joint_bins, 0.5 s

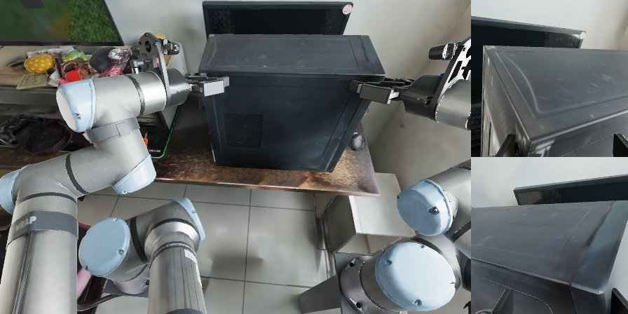R joints -63 -45 -147 -10 99 11, 368 -236 391, 75 55 -37, 50 -83 -24, 88. L joints -62 -36 -146 -41 33 22, 368 112 392, 75 -55 -37, -49 -84 24, 88. Camera -111 -1 748, 57 9 -82, 10 -99 -4

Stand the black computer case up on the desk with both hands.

127 132 130 120 128 129 255 134 135 132 107 125 139 255
